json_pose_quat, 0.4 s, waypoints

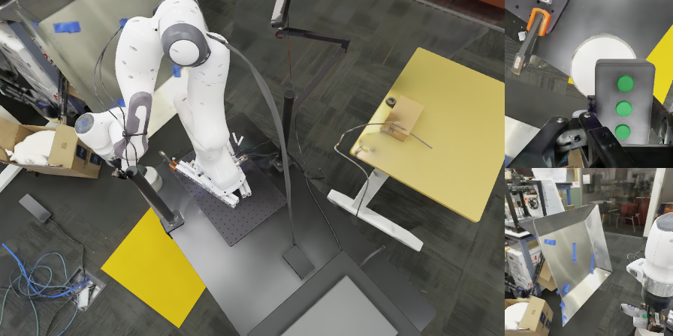R 137 272 151, -1 -11 -99, -55 83 -9, 51. Camera -615 259 1280, 37 -28 -89, -63 -78 -1
{"arm": {"position": [0.137, 0.272, 0.151], "rotation": [0.022, 0.284, -0.957, 0.052], "gripper": 0.051}}

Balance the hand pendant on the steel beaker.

{"arm": {"position": [0.130, 0.250, 0.111], "rotation": [0.023, 0.306, -0.951, 0.050], "gripper": 0.011}}
